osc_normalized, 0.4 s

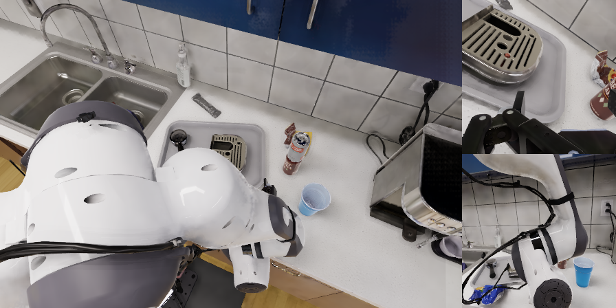R 454 -222 235, 88 29 -38, 44 -78 44, 87. Camera 86 -300 1003, 49 21 -84, 39 -92 0

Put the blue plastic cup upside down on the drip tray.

[-0.216, -0.509, -0.038, 0.414, -0.109, -0.711, -0.99]
